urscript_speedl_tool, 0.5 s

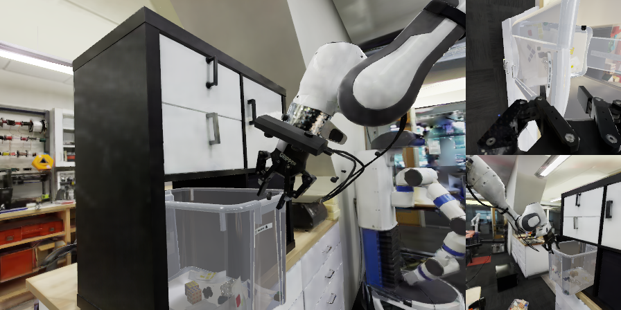R 83 80 532, -40 87 30, -70 -49 51, 50. Camera 408, 0 -5 100, 100 5 0

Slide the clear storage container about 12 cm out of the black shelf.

speedl(in_tool([0.000, -0.005, -0.037, -0.01, 0.00, -0.01]), a=5)
rq_move(0)
